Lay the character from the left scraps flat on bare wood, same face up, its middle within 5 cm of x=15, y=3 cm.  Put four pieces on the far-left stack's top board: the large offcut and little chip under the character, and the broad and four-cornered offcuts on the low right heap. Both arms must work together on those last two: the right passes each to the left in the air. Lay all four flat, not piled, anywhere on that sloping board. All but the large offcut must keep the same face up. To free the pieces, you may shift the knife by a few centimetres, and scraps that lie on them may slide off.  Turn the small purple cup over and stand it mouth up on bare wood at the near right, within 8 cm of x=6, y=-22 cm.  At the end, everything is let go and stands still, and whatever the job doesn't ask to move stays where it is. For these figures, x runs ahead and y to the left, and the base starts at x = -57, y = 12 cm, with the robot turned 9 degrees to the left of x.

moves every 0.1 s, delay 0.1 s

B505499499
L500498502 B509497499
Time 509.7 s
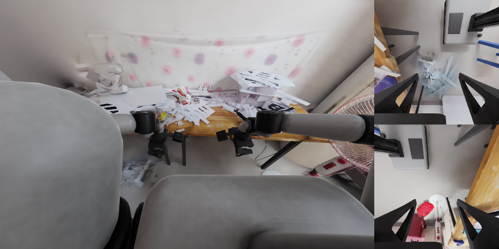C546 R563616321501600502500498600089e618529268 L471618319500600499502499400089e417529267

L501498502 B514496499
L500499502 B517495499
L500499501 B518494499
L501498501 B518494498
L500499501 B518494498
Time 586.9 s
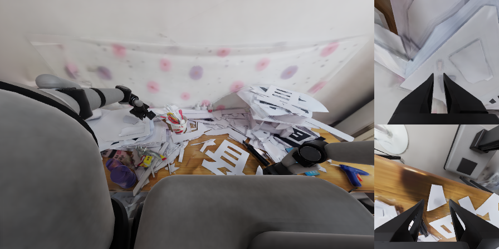C545 R599638290499600500405500470054e610514252 L423620380486598517451508413021e432531292

L499494498
L500495498
L499497499
L498498499
L498499499
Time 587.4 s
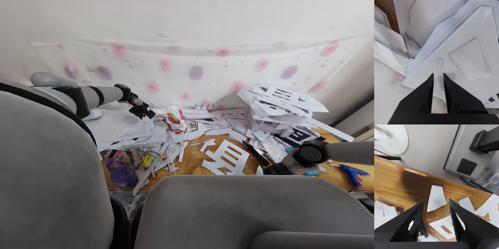C545 R600638289500600500405500470054e611514252 L423619380486598517451508413021e432530292

L498499499
hold
hold
hold
R499509499
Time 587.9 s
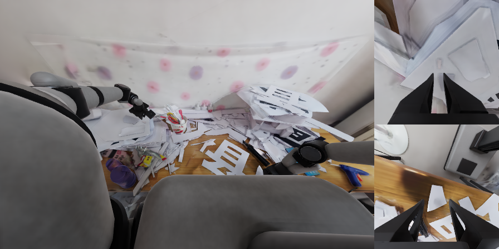C545 R600638289500600500405500470054e611515252 L423619380486598516451508413021e432530292

R499517498500502500500
R498519497
R500515499
R499511502
R500511502
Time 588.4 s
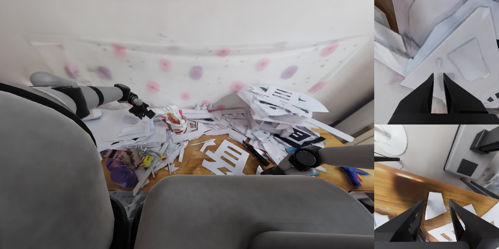C545 R599644288500600499404499470054e611518255 L423619380486598516451508413021e432530292

R500507501
R500503501
R499501501500501500473
R499501501500501500472
R499501501500500501484
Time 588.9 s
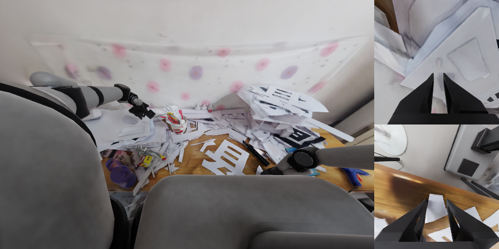C545 R599646288500600500404500471040e611519256 L423619380486598516451508413021e432530292

R499501500500500501490
R499501501500500500490
R500501501500500500490
R499494500
R499488500
R500483501
R501481501
R501481499
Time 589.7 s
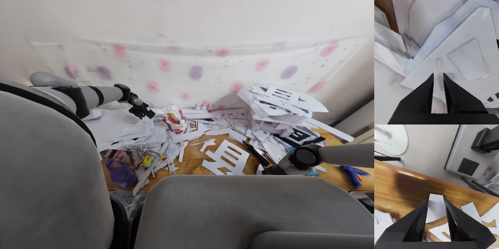C545 R600642289501600500404501471037e611517254 L423619380486598516451508413021e432530292

R501481499
R500488500
R500495500
R499498498
R499498498
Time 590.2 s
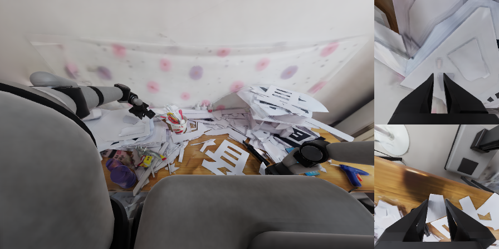C545 R600637289501600500404501471037e611514251 L423619380486598516451508413021e432530292

R499498498
R499498498
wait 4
R491494506502497500490 L504496494500507500505
R483488511504493500490 L508492489500513501505
R478483518506490499490 L511488486500518501509
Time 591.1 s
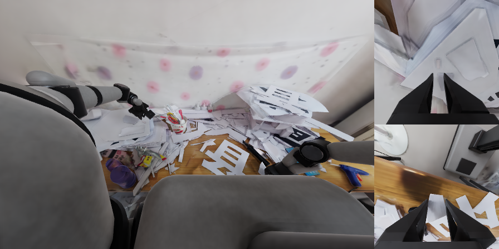C545 R597635289499600501405499469037e610513250 L424618378487598516448507415023e431529291

R479482519506490498490 L512486485500519501507
R478482520506490498490 L512486484500520501509
R477482521506489498490 L511487484500520501506
R476482522507489498490 L511487484500520501509
R476482524507489498490 L512487483500520501507
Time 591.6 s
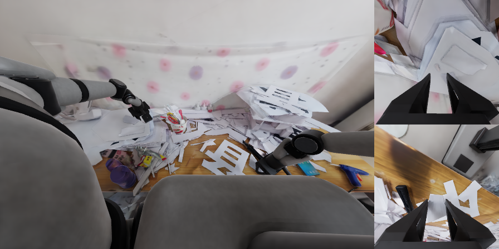C545 R585627296498600508411502453037e609510250 L430612370491598519423506436036e427521285

R476482524507489498490 L513487483500520501510
R475482524507489498490 L512487484500520501507
R474482523507489499490 L512488484500520502509
R474482523508489499490 L512488484500520502506
R474482522507489499490 L513489484499520501509
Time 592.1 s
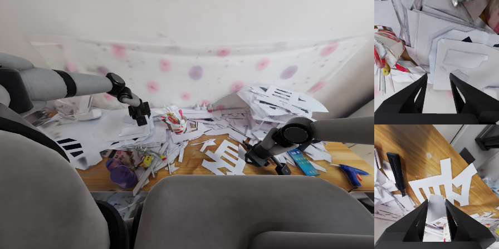C545 R572618306496598517421508439037e607508253 L436606363496597522406504466050e425515280

R474482522507489498490 L513488485499520501507
R473483523507489498490 L513488485499520501509
R472483522507489499490 L513489484499520501506
R472484522508489499490 L512489485499519501509
R472484521508489499490 L512490485499519501507
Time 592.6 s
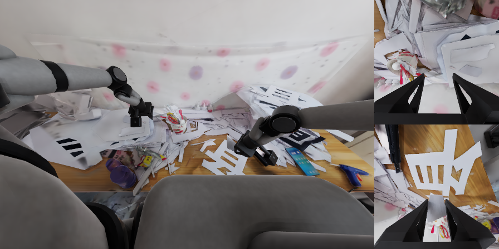C545 R558610315493596526434515427037e605506259 L442599356502598522400502499063e424511276

R472484521508487499490 L512490487499520501510
R472483522508486498490 L512489487498520501506
R470484521508486499490 L515486486501518503500
R468485519508486500490 L519482486505518505500
R468485518508486500490 L521480486506518506500
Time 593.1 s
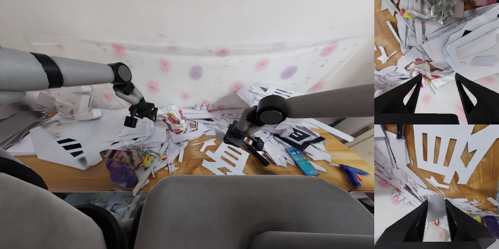C545 R546603325489593536451526417037e601505266 L449594349505598522405498532073e424508272

R467484519508486500490 L518481487506517506500
R467484520508486500490 L519481490507517506500
R467485520507486500490 L519481491507517506500
R468486520507486500490 L519482492507517505500
R467485520508486500490e479490514 L520482493507517505500e498496491
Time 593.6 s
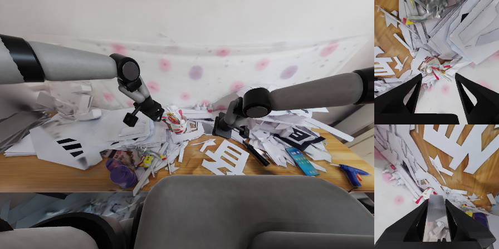C545 R531596333480588542472536411037e595504273 L459584344503595532420483557073e423502266

R467486519508486500490e476487513 L520483494506517506500
R468486519508486499490 L520482495506517506500
R468487519508486500490 L518485495506517507500
R467488518507486500490e474489511 L519486495506517506500
R466486519507486500490e470486510 L519490497506517506500
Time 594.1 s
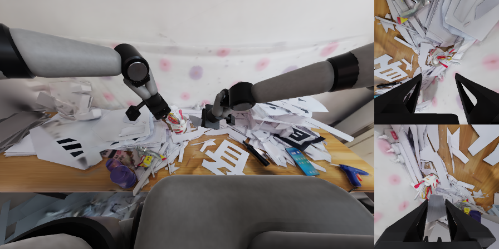C545 R516590342470583547493548412037e586500279 L469576342505590543442468575073e423499262

R466486517508486499490 L520492498506517506500
R467487516508486500490 L520496500506517506500
R470489515506487500490e474492507 L520499500505516506500
R478492511504492500490e474489503 L515502499503511504500
R481493508504493499490 L513503501503510503500e511490502
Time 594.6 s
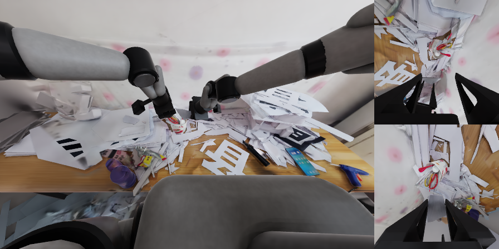C545 R502585350460577549512557419037e575496283 L477573343508586551467454582073e425498262

R482493508504493500490 L512504502503510504500e514488502
R484495507503493500490e480493501 L511501505504509505500
R487496506502495501490e479491498 L511498506504508503500
R491496503502497500490 L508503503502507502500
R493496502 L505506501501506503500e513489501
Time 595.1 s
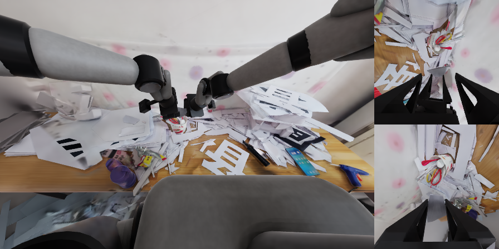C545 R496583353456576548520560423037e566493284 L483574344513583554481448583073e429495263

R497498502 L504506501501505503500e517486500
R497499502e484491494 L506500503502504502500
R497499502e479489493 L508497506503504501500
R496496502 L504502503502504502500
R496496502 L504502504502504502500e514490501
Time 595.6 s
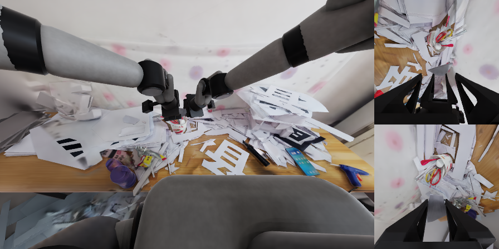C545 R495583352456576547521560423037e561490282 L486576344514582555489446584073e433492264

L502503502501503502500e514490500
Re489494495 L501498502
R502500501e490495495 L502496503
R499498501 L501499502
R498498500
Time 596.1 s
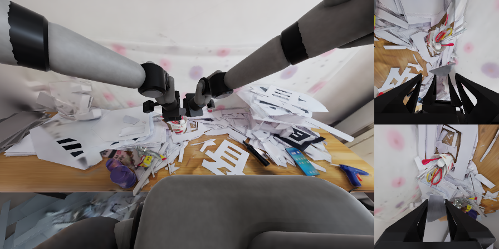C545 R495583353456576548521560423037e559489281 L486577344515582555492446584073e436490264

hold
hold
hold
hold
hold
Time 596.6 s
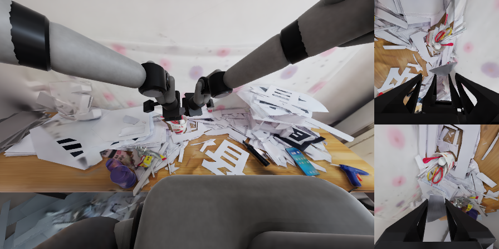C545 R495582353455576548521561423037e558489281 L486577345515582555492445583073e436490264

hold
hold
L500504504
L500507508
L501507508
L501507505e515493504
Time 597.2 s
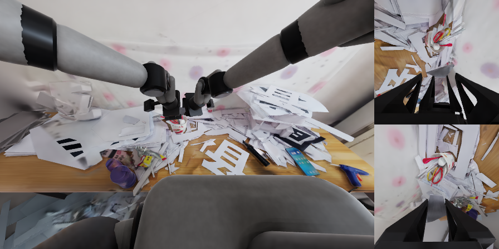C545 R495582353456576548521561423037e558489281 L486578347514582556492445583073e437490266

L502506505e518490503
L501505503
L503501503
L501503501
L500505502e511495501
